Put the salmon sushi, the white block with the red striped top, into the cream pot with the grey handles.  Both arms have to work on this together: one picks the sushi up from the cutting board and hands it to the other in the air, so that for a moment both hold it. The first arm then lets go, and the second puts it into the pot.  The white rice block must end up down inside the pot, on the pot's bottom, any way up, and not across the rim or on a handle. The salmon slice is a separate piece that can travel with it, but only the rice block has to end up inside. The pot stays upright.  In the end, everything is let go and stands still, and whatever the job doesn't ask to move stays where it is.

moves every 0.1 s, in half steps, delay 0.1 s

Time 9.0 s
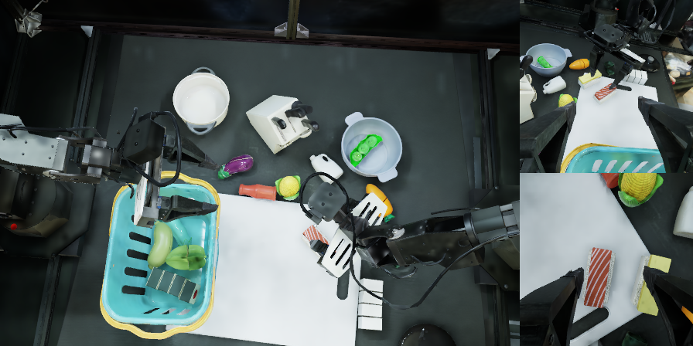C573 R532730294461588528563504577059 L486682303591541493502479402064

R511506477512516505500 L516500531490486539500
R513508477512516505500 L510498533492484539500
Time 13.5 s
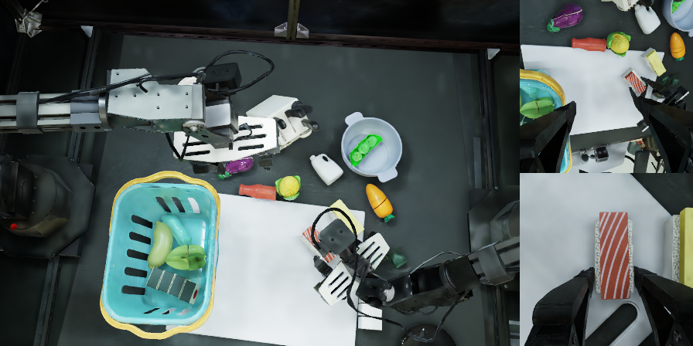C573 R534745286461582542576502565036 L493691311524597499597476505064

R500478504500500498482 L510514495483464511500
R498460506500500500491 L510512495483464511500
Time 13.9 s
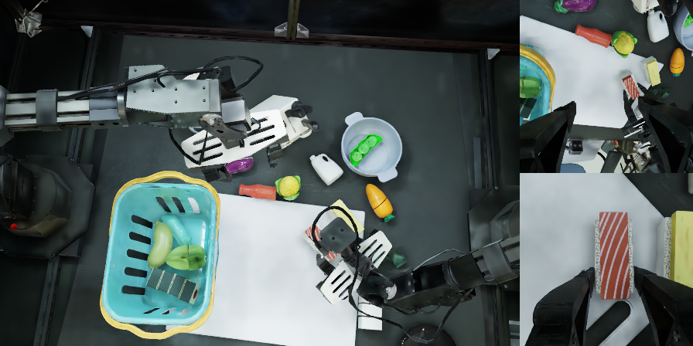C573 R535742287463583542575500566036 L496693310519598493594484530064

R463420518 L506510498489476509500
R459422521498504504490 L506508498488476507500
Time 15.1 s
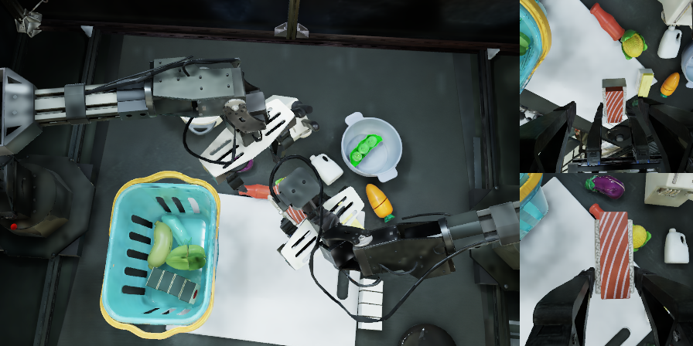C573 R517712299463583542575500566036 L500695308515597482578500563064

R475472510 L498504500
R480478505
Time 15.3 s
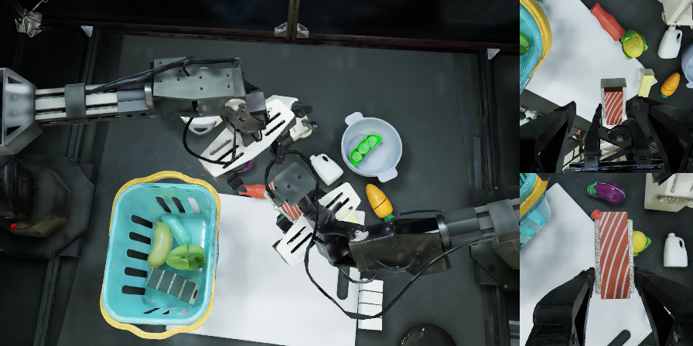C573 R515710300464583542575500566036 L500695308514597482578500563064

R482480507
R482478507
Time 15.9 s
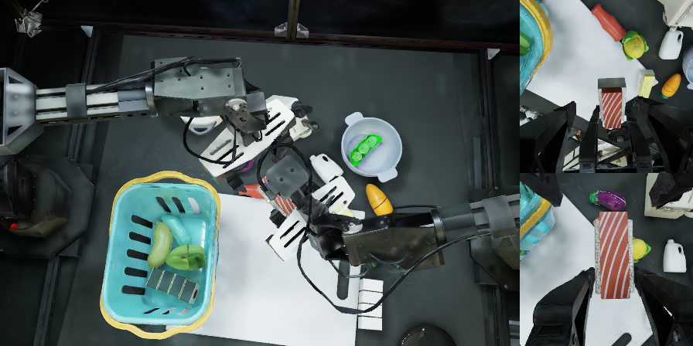C573 R513707301464583542575500566036 L499695308514597482577501563064

R488486503
R490488501
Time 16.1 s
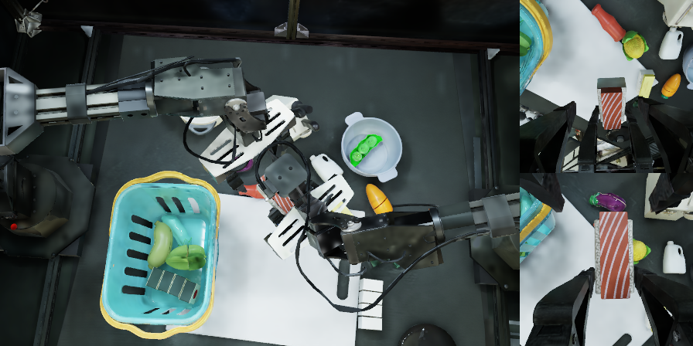C573 R512707302464583542575500566036 L499695308514597482577501563064

R490488501
R490488501
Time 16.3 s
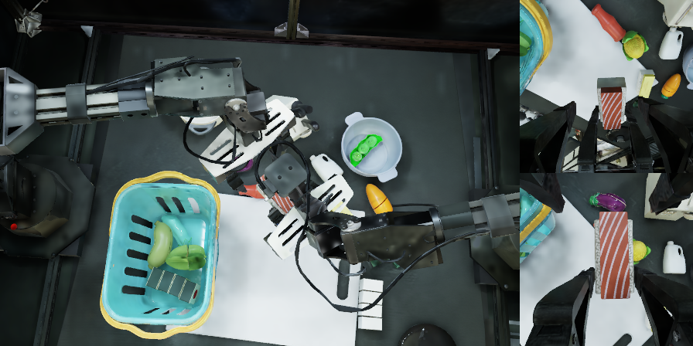C573 R512706302464583542575500566036 L499695308514597482577501563064

R492490500
R496494500
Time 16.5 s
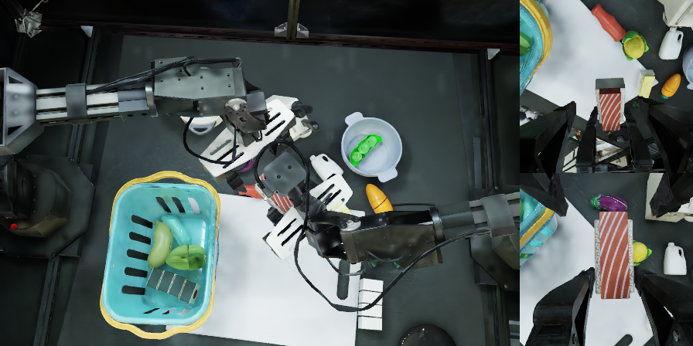C573 R511706302463583542575501566036 L499695308514597482577501563064

hold
hold
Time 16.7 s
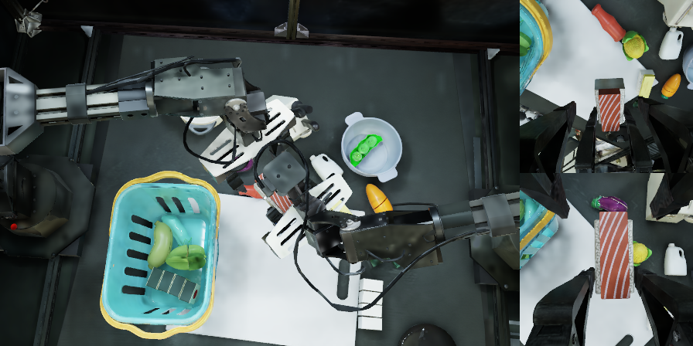C573 R511705302463583541575501566036 L499695308514597482577501563064

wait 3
L506502494
L509506485500498500500
L515514477500496498500
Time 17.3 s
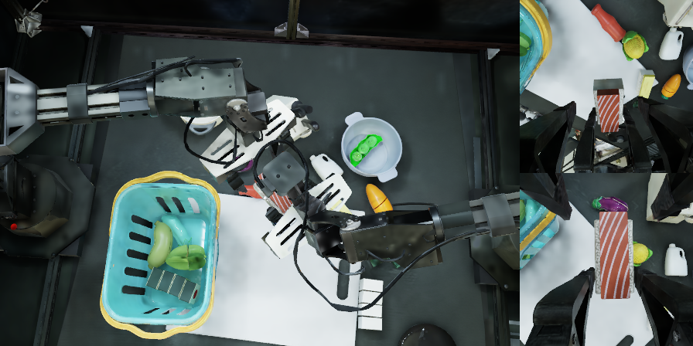C573 R511705302462583541575501566036 L500695308514597482577501564064

L518518471
L514518473
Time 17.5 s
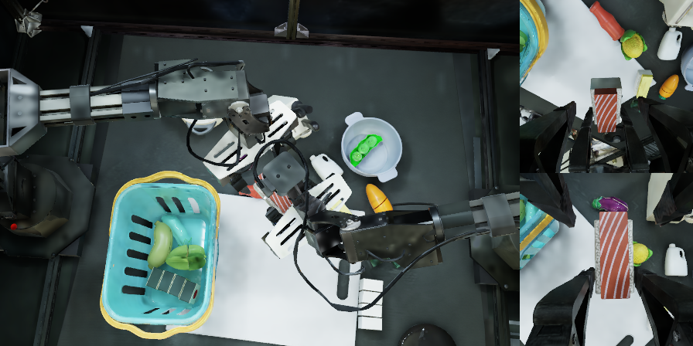C573 R511705302462583541575501566036 L501696307515597482576500565064

L505522480
L499524488
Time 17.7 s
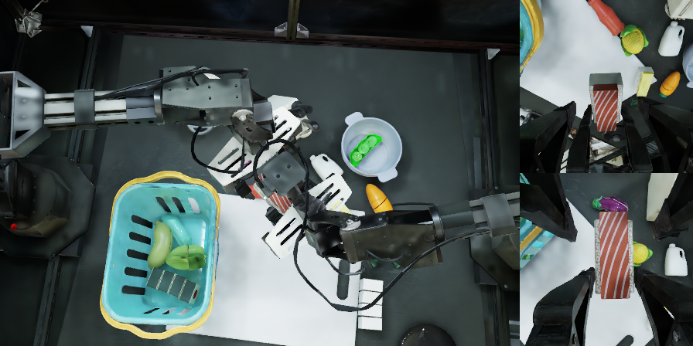C573 R511705302462583541575501566036 L503698306516597482576500565064

L495526490
L495524488
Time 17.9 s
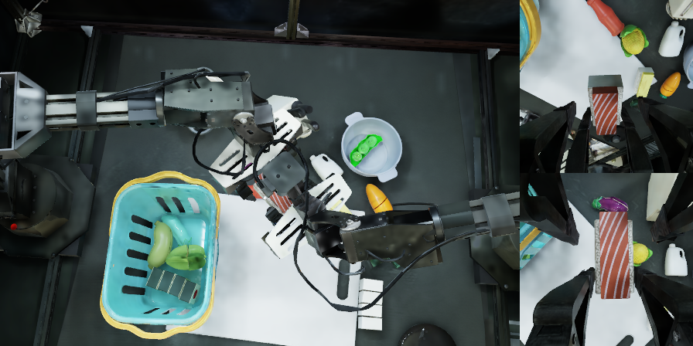C573 R511705302462583541575501566036 L503699305516597482576499565064

L497524488
L495518488
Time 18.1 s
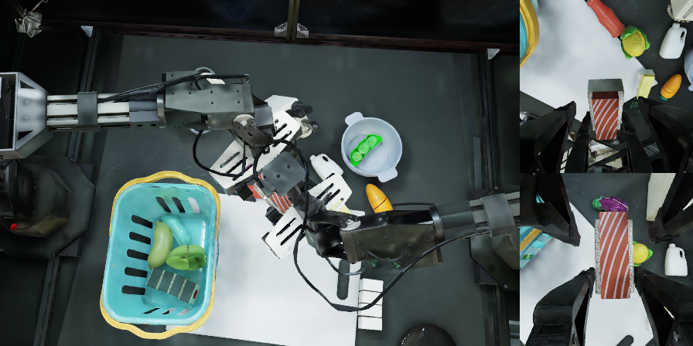C573 R511705302462583541575501566036 L503701305516597483575499566064

L497518490
L500516492
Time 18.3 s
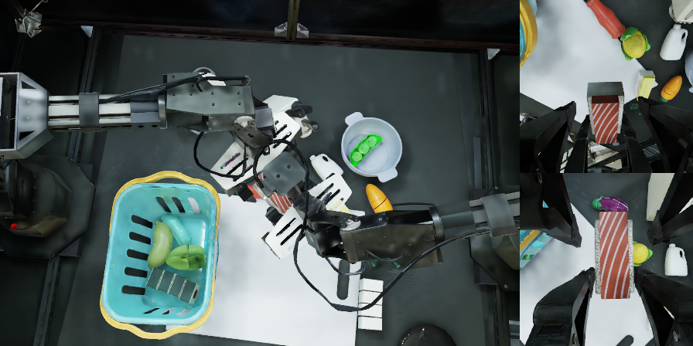C573 R511705302462583541575501566036 L503702306516597483575499566064

L498514492
L496510492
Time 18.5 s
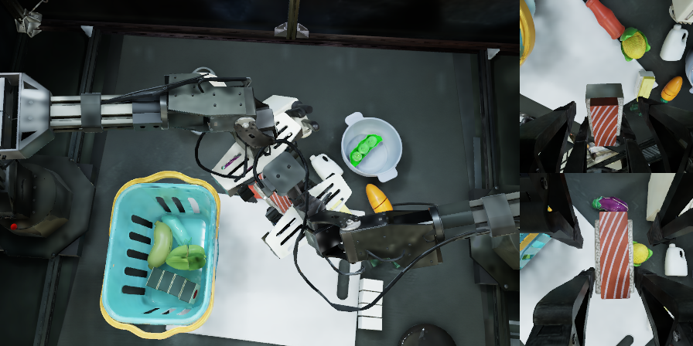C573 R511705302462583541575501566036 L504703306516597483575499566064

L495506490
L495506490
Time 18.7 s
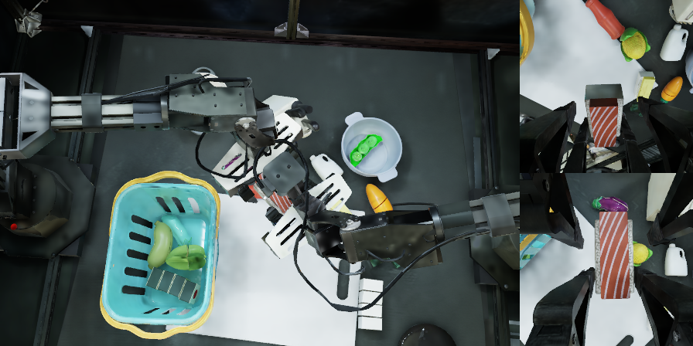C573 R511705302462583541575501566036 L504703306516597483575500566064

L495506490
L495506490
L496506492
L498502494
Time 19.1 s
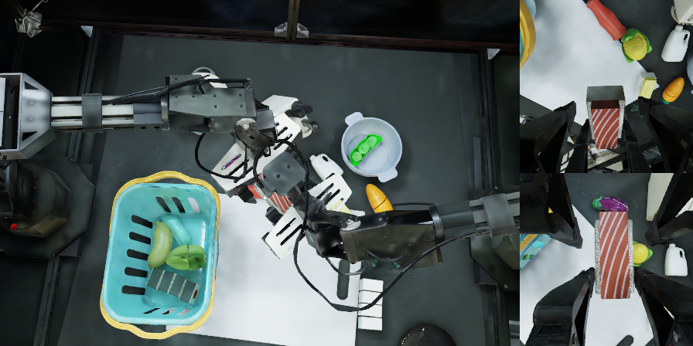C573 R511705302462583541575501566036 L503703305515597483576500565064

L500502496
hold
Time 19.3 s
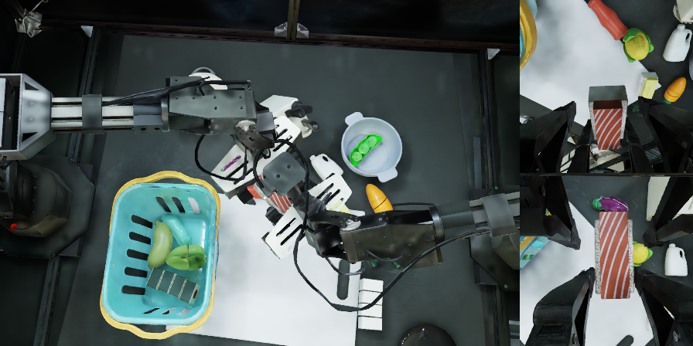C573 R511705302462583541575501566036 L503704305515597482576500565064

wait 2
L500502500498498500491
L500500500498498500491
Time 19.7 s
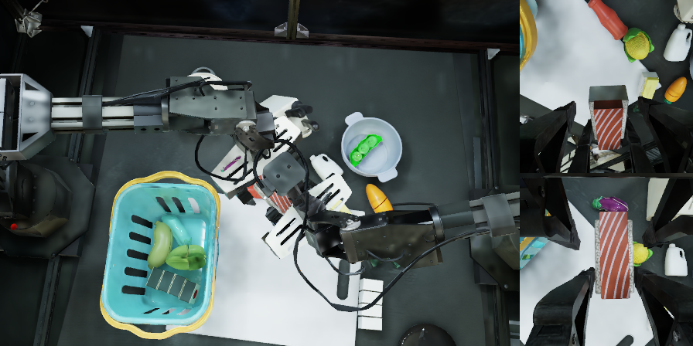C573 R511705302462583541575501566036 L503704305515597482576500565062

L500500500500500500482
L500500500500500500482
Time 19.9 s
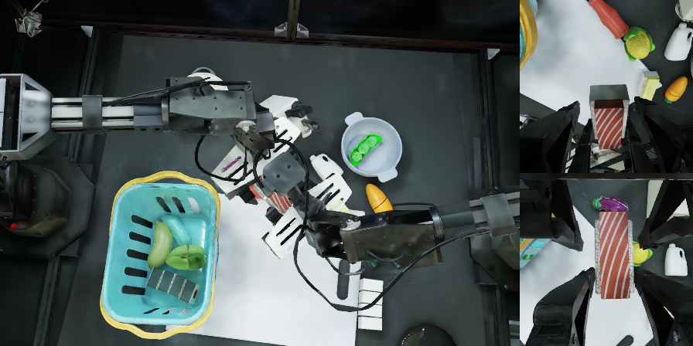C573 R511705302462583541575501566036 L503704304515597482576500565053

L500500500500500500482
L500500502500498500482
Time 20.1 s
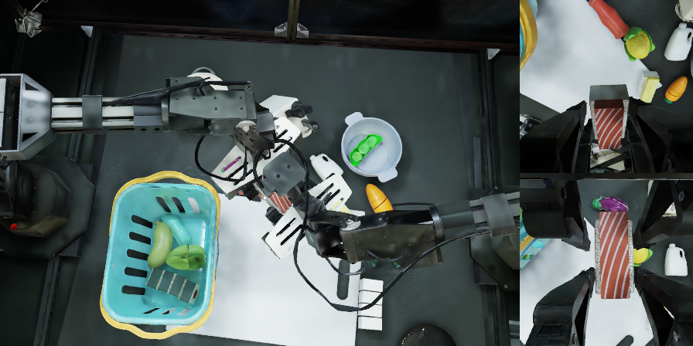C573 R511705302462583541575501566036 L503704304515597482576500565039

L498500500500500500482
L500498500500500500482
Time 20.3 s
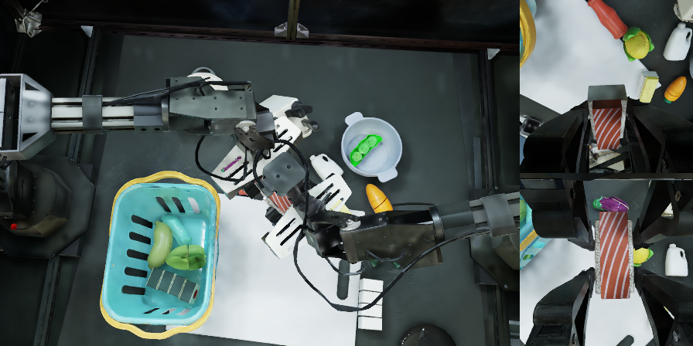C573 R511705302462583541575501566036 L503704305515597482576500565036

L500500500500500500491
L498500500500500500491
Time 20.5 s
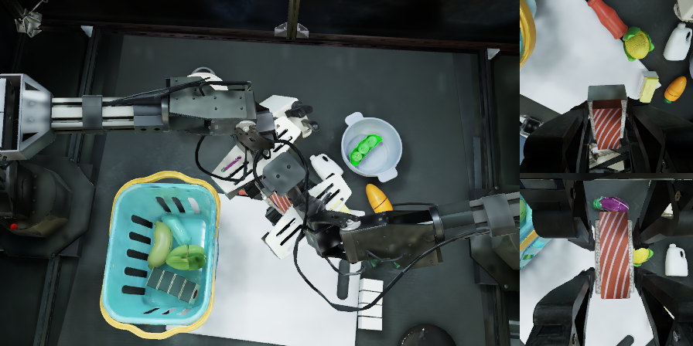C573 R511705302462583541575501566036 L503704305515597482576500565036

L500498500500500500491
hold
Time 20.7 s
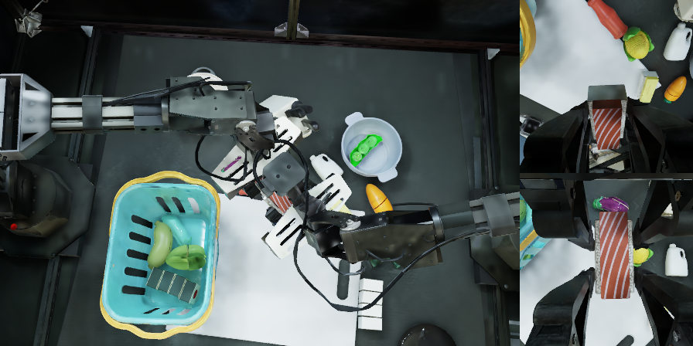C573 R511705302462583541575501566036 L503704305515597482576500565036

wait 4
R500500500500500500528
R502500500500500500528
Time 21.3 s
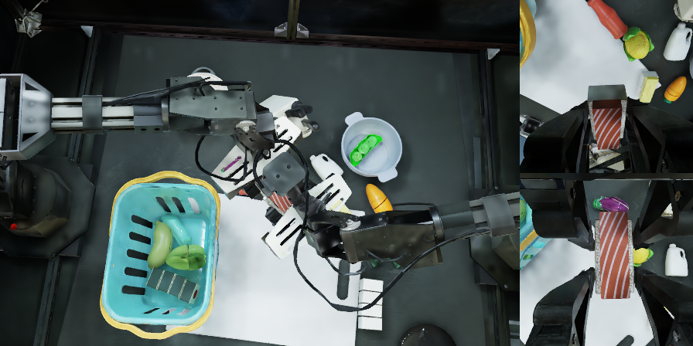C573 R511705302462583541575501566040 L503704305515597482576500565036

R502502500500502500520
R500500498
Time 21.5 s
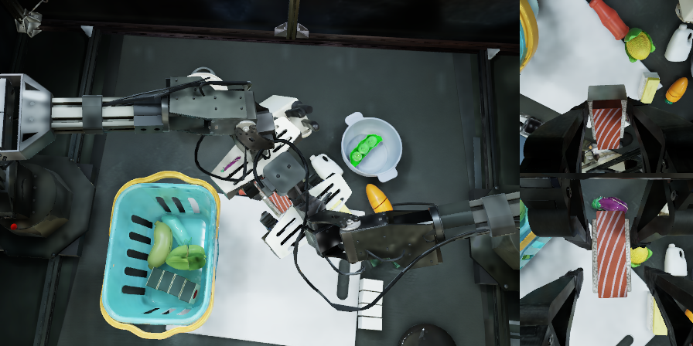C573 R511705302463583542575501566061 L503704304515597482576501565036

R507492488 L491498519
R517484479 L480500537
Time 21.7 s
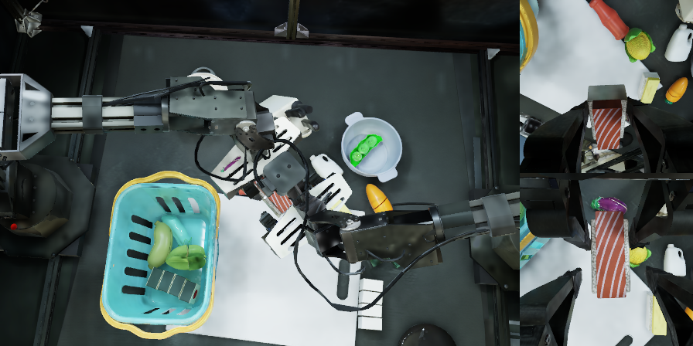C573 R511705302463583542576501566063 L503704304514597482576501565036

R522468469 L468498562
R528464462 L461494579
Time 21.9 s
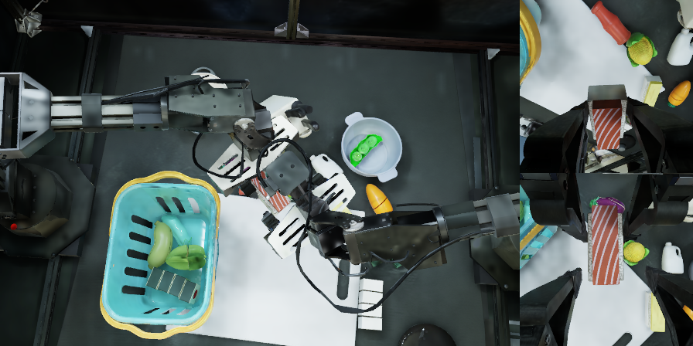C573 R513703301463583542576501565063 L501705307513597481577502564036

R530466460 L459492581
R530464462 L459492577
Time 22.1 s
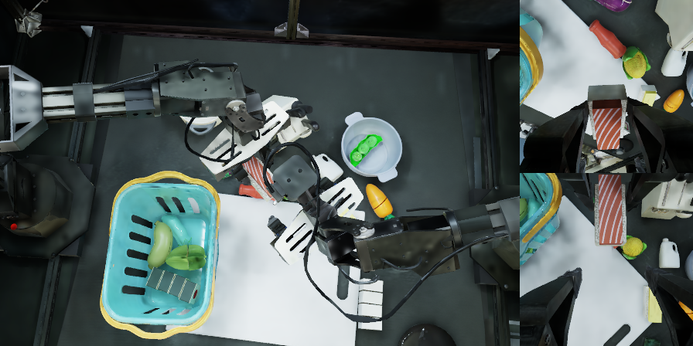C573 R515699299463582542576501565063 L497705313513597482577502564036

R528462464 L456494575
R526462464 L456496573
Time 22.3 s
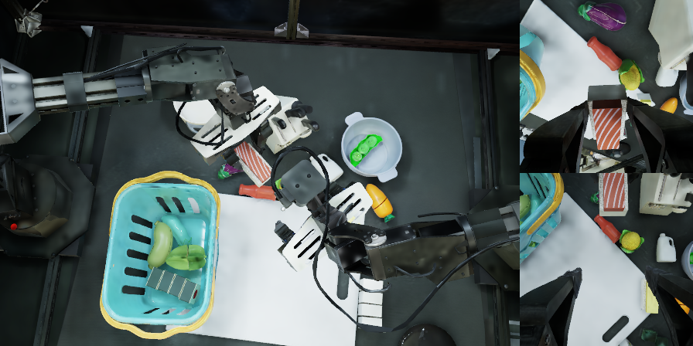C573 R517696296463583542576501565063 L494705320514597481577501564036

R516470473 L456502575
R511478479 L456504575
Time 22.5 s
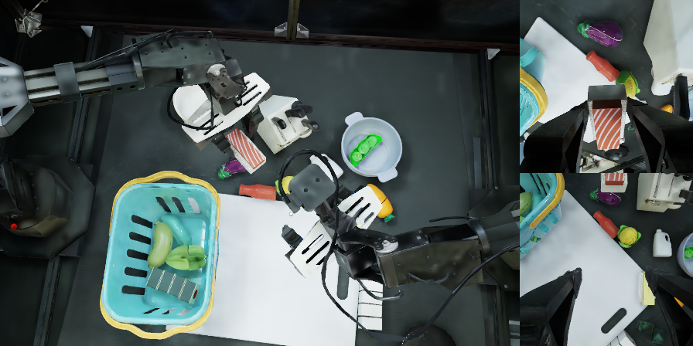C573 R520693294463583542576500565063 L490706326514597481577501564036

R507484482 L456504575
R503490486 L456506575
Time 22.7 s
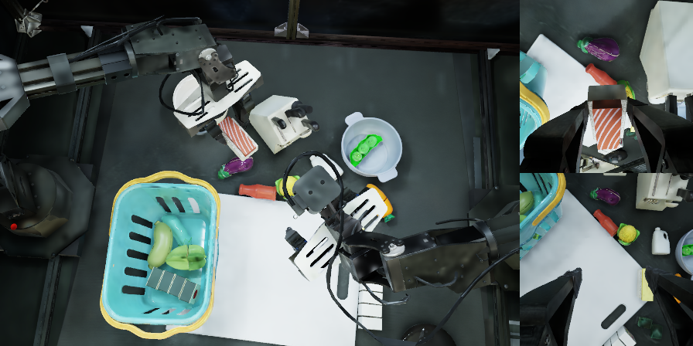C573 R521691293463583543576500565063 L486707332514597481577501564036

R501494488 L456510573
R499500490 L454514571
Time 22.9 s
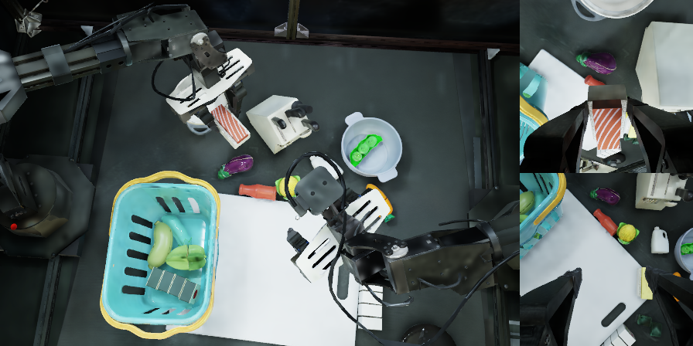C573 R521690292463583543576501565063 L483708338514597481577502564036

R500500492 L456518571
R500502492 L456522571
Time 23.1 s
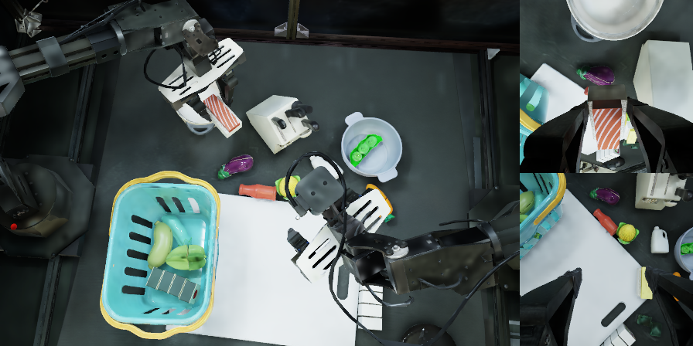C573 R521690292463583543576501565063 L479709344514597481577501564036

R500502492 L458528567
R500500492 L463536558
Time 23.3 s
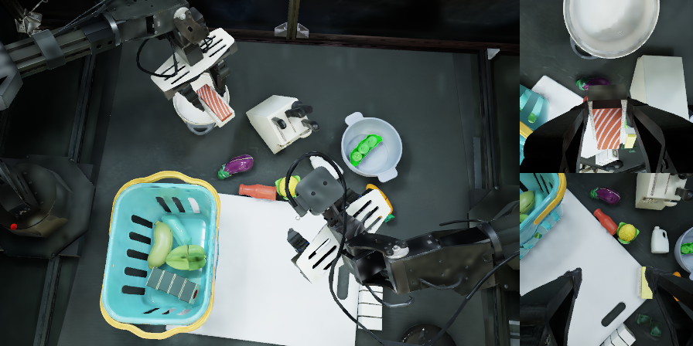C573 R521690292463583542576501565063 L476711349515597481577501564036

R500500494 L469540546
L476536538
